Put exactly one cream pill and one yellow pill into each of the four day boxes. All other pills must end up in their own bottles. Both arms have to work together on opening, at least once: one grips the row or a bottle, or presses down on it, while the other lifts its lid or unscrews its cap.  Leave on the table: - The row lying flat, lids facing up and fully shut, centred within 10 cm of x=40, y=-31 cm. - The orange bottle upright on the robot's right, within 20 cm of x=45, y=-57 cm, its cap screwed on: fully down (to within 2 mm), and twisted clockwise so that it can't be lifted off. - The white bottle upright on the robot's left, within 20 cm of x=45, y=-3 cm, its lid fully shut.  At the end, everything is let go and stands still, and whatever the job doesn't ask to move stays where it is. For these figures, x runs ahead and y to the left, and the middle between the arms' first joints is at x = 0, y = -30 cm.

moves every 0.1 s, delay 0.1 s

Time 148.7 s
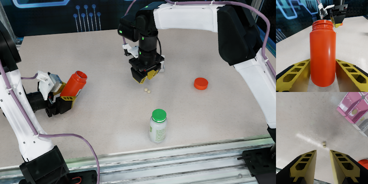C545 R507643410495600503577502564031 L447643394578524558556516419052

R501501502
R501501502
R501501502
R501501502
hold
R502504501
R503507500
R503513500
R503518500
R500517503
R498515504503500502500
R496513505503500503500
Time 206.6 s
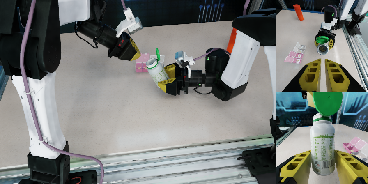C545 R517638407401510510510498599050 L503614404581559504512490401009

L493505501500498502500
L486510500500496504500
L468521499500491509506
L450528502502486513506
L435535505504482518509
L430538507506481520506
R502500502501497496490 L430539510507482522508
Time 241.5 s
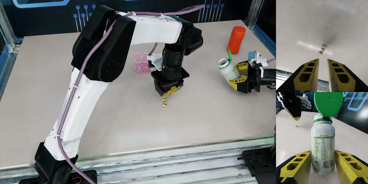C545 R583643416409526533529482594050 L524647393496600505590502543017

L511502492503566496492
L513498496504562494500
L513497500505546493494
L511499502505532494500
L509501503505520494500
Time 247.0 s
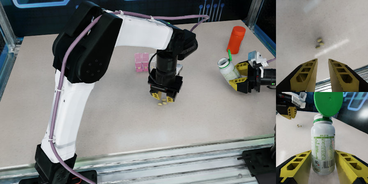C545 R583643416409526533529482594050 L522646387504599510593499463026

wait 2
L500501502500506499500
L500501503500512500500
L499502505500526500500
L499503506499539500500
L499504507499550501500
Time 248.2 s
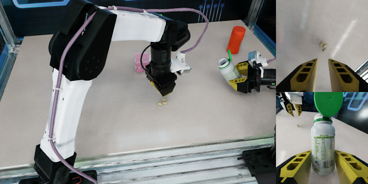C545 R583643416409526533529482594050 L520643392508599510546505411026

L501524493493531502500
L502525492493520502500
L503525492493512501500
L503525492493508500500
L503526492493506500500
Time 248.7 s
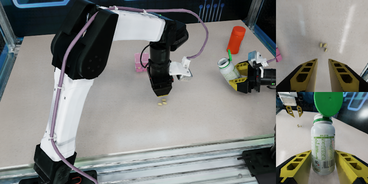C545 R583643416409526533529482594050 L519645392508599507519506402026

L504528492493505500500
L504530492493504500500
L504531492493504500500
L504532492494503499500
L503534492494503499500
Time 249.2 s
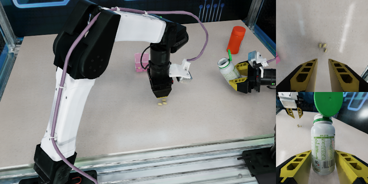C545 R583643416409526533529482594050 L519646392507600506518505402026

L503535492494503499500
L504535493494503499500
L504533493494503499500
L504532492494503499500
L503529492494503499500
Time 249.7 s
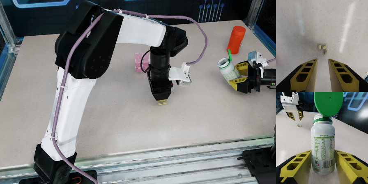C545 R583643416409526533529482594050 L518650392506600506517504402026

L503528492494503499500
L503527491494503499500
L503527491494503499500
L502527491494503499500
L502526491494503499500
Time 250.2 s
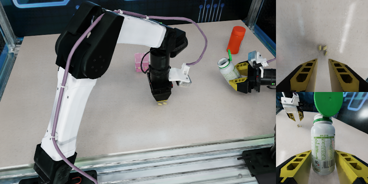C545 R583643416409526533529482594050 L519651392507600506517504402026

L502522492494503500500
L503512496497503499500
L503503499
L502498500
L500498499
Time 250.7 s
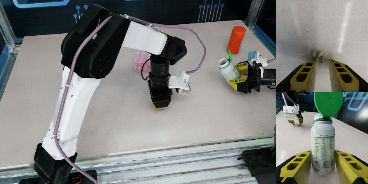C545 R583643416409526533529482594050 L519657390507600500515499401026

L500498499
L500498499500500500474
L500498499500500500474
L499498499500500500491
L499498499500500501495
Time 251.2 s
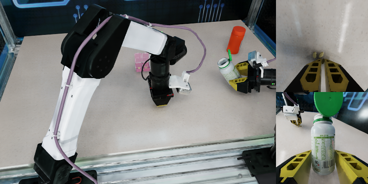C545 R583643416409526533529482594050 L520657390508600501514500401007

L499498499500500501495
L499498499500499501495
L499493499
L499487499
L498473499
L498460499
L500454501
L501453502
L499465501502498499495
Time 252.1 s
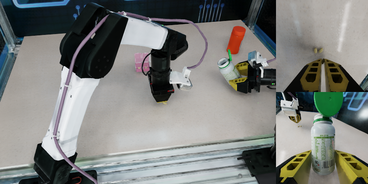C545 R583643416409526533529482594050 L520651390508600500514499401007

L497476501501497499495
L494482515505486495495
L492483530509476491495
L489483549515462485495
L490484562519453481495
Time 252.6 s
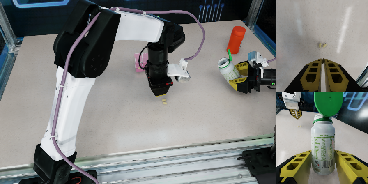C545 R583643416409526533529482594050 L517647394510599503526501403007

L493484570523448478495
L495483576525446477495
L495480579527445476495
L493476583528443476495
L492477579527446478495
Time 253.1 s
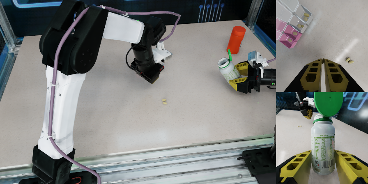C545 R583643416409526533529482594050 L512648415519593531576506435006

L491481575526450480495
L493494561519463485495
L494505549514474490495
L496504539511483494495
L499496534511488495495
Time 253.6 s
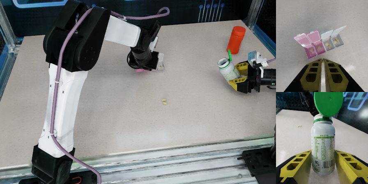C545 R583643416409526533529482594050 L509648433514583554597500474006

L501488530511491496495
L502484527511493496495
L501484525510493497495
L501485524509493497495
L500486523509493498495
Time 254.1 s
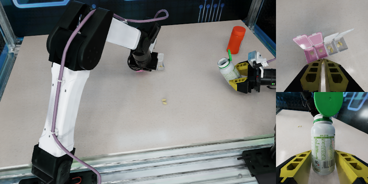C545 R583643416409526533529482594050 L509650436514582556597499477006

L500486523509494498495
L500488519507495498495
L499493512505496499495
L500497506502498500495
hold
